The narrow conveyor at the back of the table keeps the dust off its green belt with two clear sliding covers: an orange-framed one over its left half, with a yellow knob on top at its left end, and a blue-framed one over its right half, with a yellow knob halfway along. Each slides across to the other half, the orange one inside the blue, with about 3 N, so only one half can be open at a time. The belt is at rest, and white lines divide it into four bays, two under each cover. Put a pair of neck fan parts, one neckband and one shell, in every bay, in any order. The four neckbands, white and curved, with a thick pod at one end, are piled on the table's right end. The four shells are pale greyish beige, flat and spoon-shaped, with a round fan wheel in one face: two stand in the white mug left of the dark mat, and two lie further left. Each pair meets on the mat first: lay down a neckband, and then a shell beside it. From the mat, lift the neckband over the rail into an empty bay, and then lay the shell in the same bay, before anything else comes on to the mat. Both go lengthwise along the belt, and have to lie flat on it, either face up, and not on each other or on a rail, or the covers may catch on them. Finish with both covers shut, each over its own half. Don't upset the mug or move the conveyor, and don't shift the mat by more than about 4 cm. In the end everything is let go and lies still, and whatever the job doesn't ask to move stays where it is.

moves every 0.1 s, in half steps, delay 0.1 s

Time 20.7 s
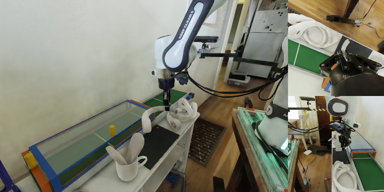C525 R527596407510599497475499403017e580440368

R486662511
R486630511
R483598511499504506490
R480572507499504506490
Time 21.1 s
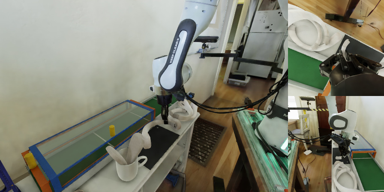C525 R527616407512599496476499403017e567453374

R482556506498504507490
R486538501498504507490
R490526500498504507490
R494518499499504506490
